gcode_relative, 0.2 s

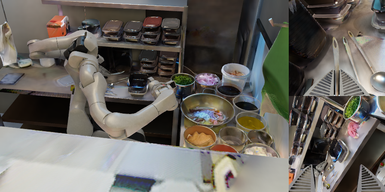R 350 -33 278, -3 90 -45, 32 -41 -85, 98. L 102 541 51, 66 32 -68, 19 -95 -26, 9. Camera 105 -1482 1219, 11 82 -56, 99 -13 0

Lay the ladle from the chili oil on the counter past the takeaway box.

T1 G91 G1 X0.0 Y0.0 Z0.0 A0.0 B0.0 C0.0 S99.7
T2 G91 G1 X-0.9 Y0.8 Z-15.7 A0.0 B0.0 C0.0 S0.0
